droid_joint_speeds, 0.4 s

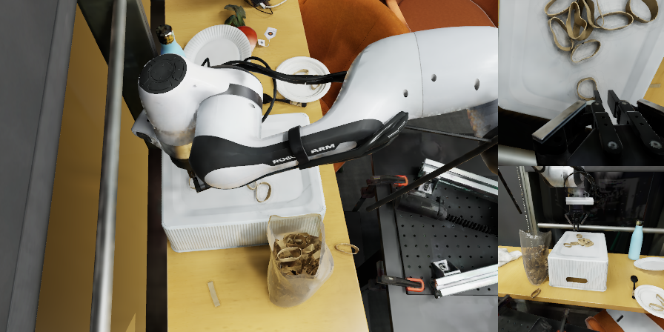R joints -4 53 5 -55 -5 107 -24, 774 -14 212, -3 0 -100, -42 91 1, 18. Camera 640 332 985, 4 -44 -90, -100 -6 -1

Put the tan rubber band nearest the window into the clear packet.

[-0.01, 0.07, 0.00, -0.04, 0.00, 0.11, -0.01, 0.81]
